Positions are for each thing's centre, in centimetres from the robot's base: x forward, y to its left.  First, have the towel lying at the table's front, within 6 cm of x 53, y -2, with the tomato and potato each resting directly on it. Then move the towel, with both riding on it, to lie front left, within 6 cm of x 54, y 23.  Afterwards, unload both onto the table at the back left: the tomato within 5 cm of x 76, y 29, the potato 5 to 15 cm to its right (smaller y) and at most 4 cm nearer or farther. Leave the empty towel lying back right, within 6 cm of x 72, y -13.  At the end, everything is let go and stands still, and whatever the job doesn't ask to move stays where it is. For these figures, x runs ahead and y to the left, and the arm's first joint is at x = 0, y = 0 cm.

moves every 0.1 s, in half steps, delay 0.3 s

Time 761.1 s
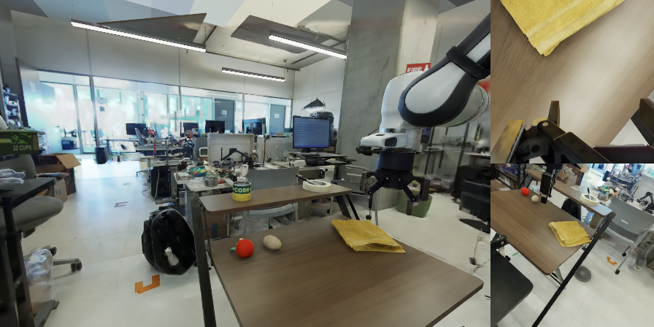C510 R599559377501600499584499446081e638422293

hold
hold
hold
hold
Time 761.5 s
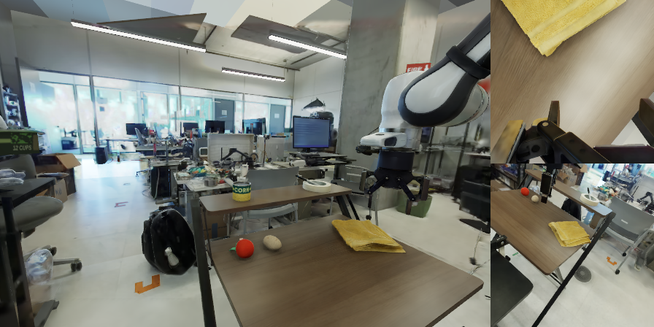C510 R599559377501600499584499446081e638422293

hold
hold
hold
hold
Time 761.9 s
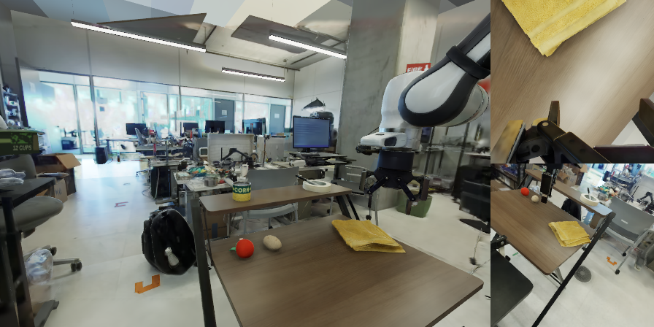C510 R599559378501600499584499446081e638422293

hold
hold
hold
hold
